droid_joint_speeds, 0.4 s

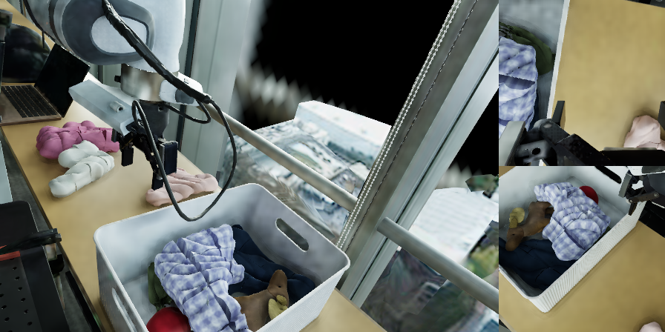R joints 15 5 -6 -136 1 142 -8, 494 80 199, -1 1 -100, -28 96 2, 88. Camera 293 -411 554, 61 63 -48, 78 -58 22

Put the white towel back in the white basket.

[0.15, 0.06, 0.14, 0.04, -0.01, 0.01, 0.16, 0.00]
